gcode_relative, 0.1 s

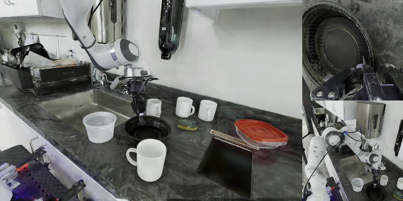R 482 -143 185, -27 -41 -87, 46 74 -49, 12. Camera 24 -474 499, 79 49 -37, 55 -83 7

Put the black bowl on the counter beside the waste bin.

G91 G1 X-0.4 Y-0.1 Z0.0 A0.0 B0.0 C0.0 S0.0
